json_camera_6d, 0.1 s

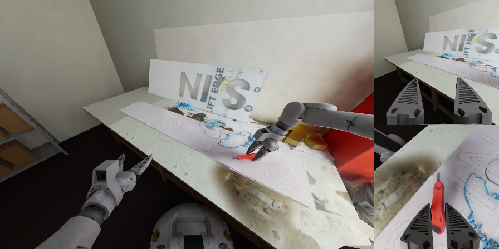R 400 198 653, -27 78 57, -12 -62 78, 45. L -235 152 493, -1 -30 95, 100 1 1, 119. Base. Camera 628, 0 -79 -62
{"right": {"position": [0.400, 0.198, 0.653], "rotation": [-0.956, -0.136, -0.259, -0.124, -0.615, 0.778], "gripper": 0.045}, "left": {"position": [-0.235, 0.152, 0.493], "rotation": [0.012, -0.955, -0.297, 1.000, 0.010, 0.010], "gripper": 0.119}, "base": [0.000, 0.000, 0.000]}

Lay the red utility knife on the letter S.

{"right": {"position": [0.412, 0.189, 0.649], "rotation": [-0.964, -0.213, -0.159, 0.012, -0.634, 0.774], "gripper": 0.000}, "left": {"position": [-0.235, 0.152, 0.493], "rotation": [0.012, -0.955, -0.297, 1.000, 0.010, 0.010], "gripper": 0.119}, "base": [0.000, 0.000, 0.000]}
